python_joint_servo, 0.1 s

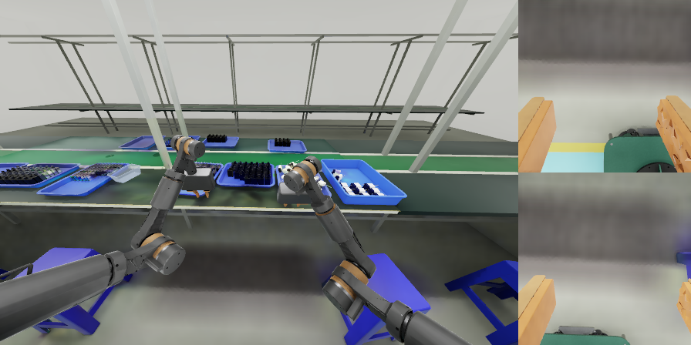R joints 158 -117 58 77 2 -122 -139, 551 -139 167, 40 1 -91, 1 -100 -1, 47. L joints -146 -110 109 -84 4 126 -26, 606 263 170, 21 0 -98, 1 -100 0, 37. Base. Camera 96 0 613, 85 0 -53, 1 -100 0
right.servo_j([2.757, -2.049, 1.021, 1.339, 0.028, -2.135, -2.419])
right.gripper.move(0.047)
left.servo_j([-2.548, -1.921, 1.905, -1.463, 0.065, 2.197, -0.448])
left.gripper.move(0.037)
base.move(0.000, 0.000, 0.000)

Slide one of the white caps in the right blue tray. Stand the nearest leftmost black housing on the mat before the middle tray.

right.gripper.move(0.046)
base.move(0.010, -0.001, 0.000)
